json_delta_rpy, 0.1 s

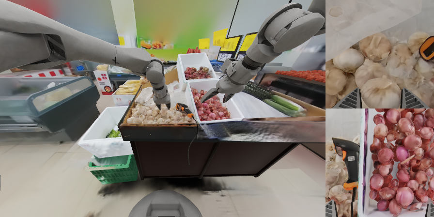R 505 -264 233, 51 2 -86, 3 -100 0, 119. L 618 8 113, 47 -14 -87, -10 -99 11, 54. Base. Camera 46 24 474, 84 0 -54, 0 -100 0

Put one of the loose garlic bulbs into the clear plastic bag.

{"left": {"position": {"x": -0.2, "y": -0.3, "z": 6.3}, "rotation": {"roll": -0.1, "pitch": -0.3, "yaw": 0.1}, "grip": 0.41}}
